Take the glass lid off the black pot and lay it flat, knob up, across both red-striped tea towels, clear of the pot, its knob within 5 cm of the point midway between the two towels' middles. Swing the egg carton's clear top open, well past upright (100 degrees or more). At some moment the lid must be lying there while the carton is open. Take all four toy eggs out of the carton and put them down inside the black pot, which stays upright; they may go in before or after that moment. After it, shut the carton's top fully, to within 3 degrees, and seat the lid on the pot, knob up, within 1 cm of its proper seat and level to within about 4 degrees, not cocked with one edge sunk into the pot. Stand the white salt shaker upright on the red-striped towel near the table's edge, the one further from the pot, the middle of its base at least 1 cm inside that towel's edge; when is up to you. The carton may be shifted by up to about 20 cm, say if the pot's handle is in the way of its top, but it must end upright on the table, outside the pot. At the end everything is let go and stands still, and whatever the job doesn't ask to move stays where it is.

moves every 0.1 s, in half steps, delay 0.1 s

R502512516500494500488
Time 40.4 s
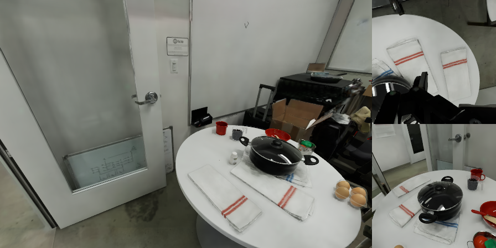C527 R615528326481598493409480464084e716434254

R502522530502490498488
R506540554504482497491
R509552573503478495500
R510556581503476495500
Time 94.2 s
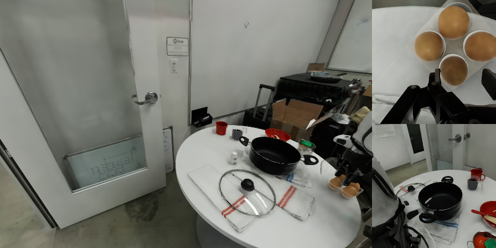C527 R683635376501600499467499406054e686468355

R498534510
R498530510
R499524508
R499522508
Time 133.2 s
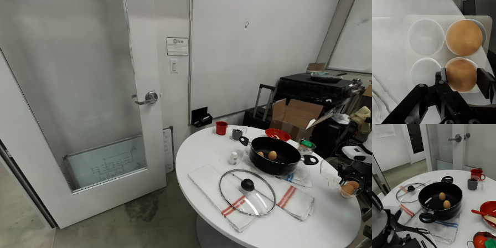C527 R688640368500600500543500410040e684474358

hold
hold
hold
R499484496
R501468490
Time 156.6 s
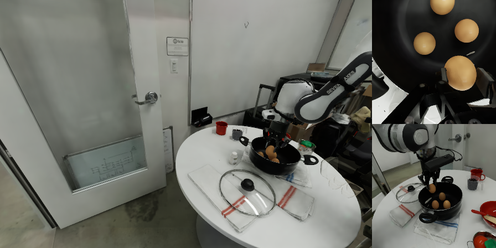C527 R614619410499600499550500414039e669470353

R491562509
R491554509
R491542509
R491532509
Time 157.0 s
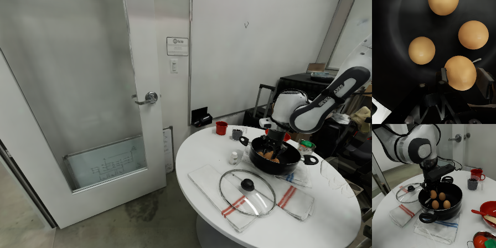C527 R614630410500600498550499413039e667479356

R491524509
R491516509
R493510507
R494508503
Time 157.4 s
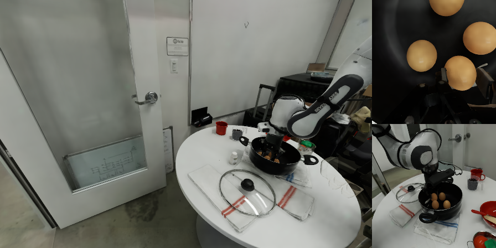C527 R614636410500600499550499413039e666484357

R496508501
R496508501
R496506501
R496500503
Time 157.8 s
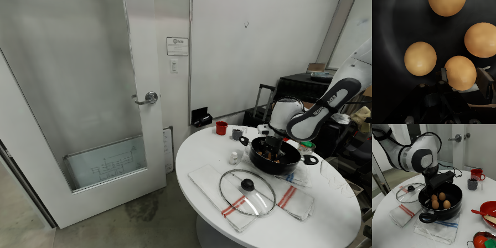C527 R614639410500600499550499413039e665486358

R496494503
R496494503
R496494503
R496492503502498500515
R496492503502498500515
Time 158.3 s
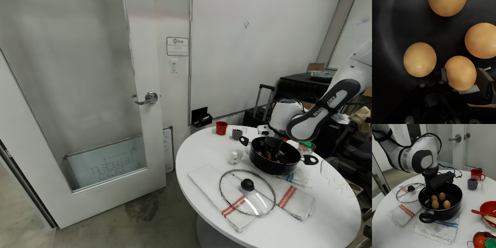C527 R614639410500600499550499413039e665487358

R496494501502498500515
R496494501502498498508
R498494500
R500494500
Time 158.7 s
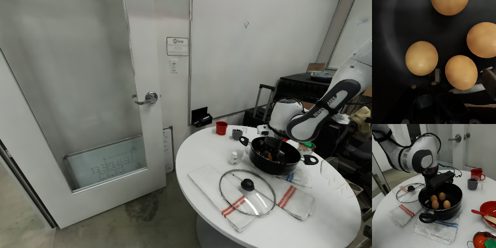C527 R613639410500600500551500414054e665487358

R502494500
R504494499
R504494499
R504494497
